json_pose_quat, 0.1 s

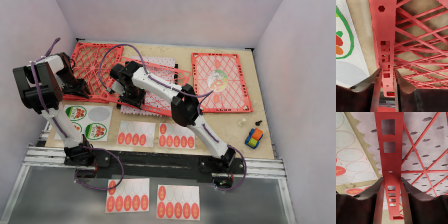R 257 88 79, 2 9 -100, 98 -22 0, 25. L 325 387 35, -2 -1 -100, 100 2 -3, 20. Camera -180 -47 867, 46 0 -89, 5 -100 2
{"right": {"position": [0.257, 0.088, 0.079], "rotation": [0.026, -0.781, -0.623, -0.036], "gripper": 0.025}, "left": {"position": [0.325, 0.387, 0.035], "rotation": [0.005, -0.699, -0.715, 0.013], "gripper": 0.020}}

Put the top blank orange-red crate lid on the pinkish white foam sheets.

{"right": {"position": [0.257, 0.086, 0.077], "rotation": [0.026, -0.778, -0.626, -0.032], "gripper": 0.008}, "left": {"position": [0.328, 0.388, 0.049], "rotation": [-0.001, -0.700, -0.715, 0.003], "gripper": 0.008}}
